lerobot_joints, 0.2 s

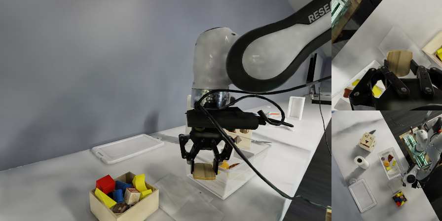R joints 1 -20 34 -144 12 128 71, 355 247 124, 1 -2 -100, 70 72 0, 58. Camera 135 594 359, 72 -67 -19, -67 -74 3
{"j1.pos": 0.9, "j2.pos": -19.5, "j3.pos": 33.8, "j4.pos": -144.3, "j5.pos": 12.0, "j6.pos": 127.9, "j7.pos": 70.8, "grip.pos": 66}

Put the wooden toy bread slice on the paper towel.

{"j1.pos": 0.2, "j2.pos": -11.9, "j3.pos": 36.9, "j4.pos": -145.8, "j5.pos": 10.1, "j6.pos": 136.3, "j7.pos": 73.3, "grip.pos": 20}
